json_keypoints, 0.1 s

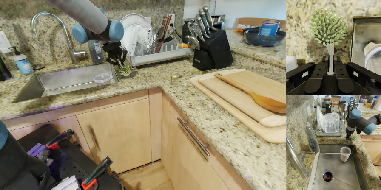R 617 176 208, 23 -16 -96, -78 56 -28, 7. Camera 64 -405 509, 66 52 -54, 59 -81 -6
{"arm": {"points": [588.8, 195.2, 323.0, 627.3, 168.1, 211.8, 606.4, 183.2, 204.2]}}

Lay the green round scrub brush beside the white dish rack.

{"arm": {"points": [588.7, 195.7, 303.6, 623.9, 170.6, 191.2, 608.3, 181.9, 185.6]}}
